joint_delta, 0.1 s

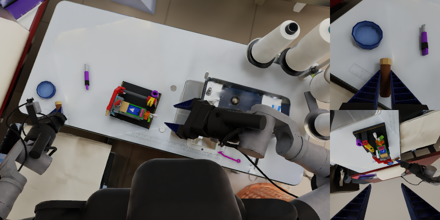R joints -27 -62 28 -141 -70 55 97, 289 -23 285, 22 68 -70, -87 45 17, 63. L joints 10 59 -21 -93 15 14 26, 357 429 32, 73 0 -69, 22 -94 24, 21. Camera 145 -1 1159, 18 0 -98, 0 -100 0

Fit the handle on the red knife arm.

R500500500500500500500501 L500505506495559506457479
